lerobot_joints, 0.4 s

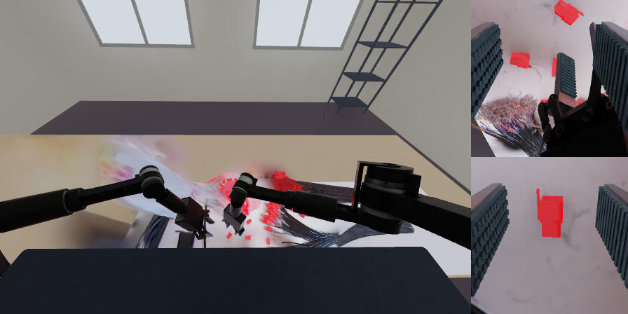R joints -36 99 -49 57 68 102, 390 -3 68, 4 5 -100, -61 -79 -6, 47. L joints 26 45 -102 100 -57 35, 352 95 183, 0 -38 -92, 100 -1 1, 47. Torso joints 404. Base. Camera 105 -2 893, 70 -2 -72, -1 -100 2
{"right_j1.pos": -36.4, "right_j2.pos": 99.0, "right_j3.pos": -49.2, "right_j4.pos": 57.2, "right_j5.pos": 68.3, "right_j6.pos": 101.7, "right_grip.pos": 55, "left_j1.pos": 26.1, "left_j2.pos": 45.4, "left_j3.pos": -102.5, "left_j4.pos": 99.6, "left_j5.pos": -57.2, "left_j6.pos": 35.3, "left_grip.pos": 55, "t1.pos": 403.9, "forward.pos": 0.0, "left.pos": 0.0, "turn_left.pos": 0.0}

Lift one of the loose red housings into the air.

{"right_j1.pos": -36.8, "right_j2.pos": 99.6, "right_j3.pos": -48.3, "right_j4.pos": 56.9, "right_j5.pos": 67.9, "right_j6.pos": 101.6, "right_grip.pos": 44, "left_j1.pos": 27.4, "left_j2.pos": 43.9, "left_j3.pos": -103.0, "left_j4.pos": 99.0, "left_j5.pos": -55.0, "left_j6.pos": 37.0, "left_grip.pos": 45, "t1.pos": 403.9, "forward.pos": -0.2, "left.pos": -0.1, "turn_left.pos": 0.0}
